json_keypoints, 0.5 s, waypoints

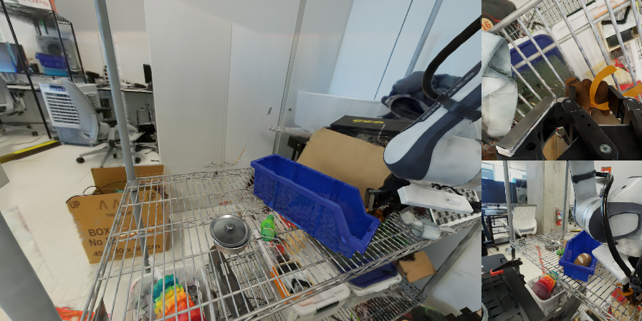R 613 -161 21, 20 -8 -98, 37 93 0, 36. Camera 288 406 372, 87 -26 -41, -24 -97 9
{"arm": {"points": [589.0, -152.0, 138.6, 602.8, -187.2, 21.3, 623.4, -135.4, 21.5]}}

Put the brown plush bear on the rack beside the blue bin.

{"arm": {"points": [570.6, -130.0, 175.4, 590.3, -148.2, 58.0, 597.8, -129.5, 58.1]}}
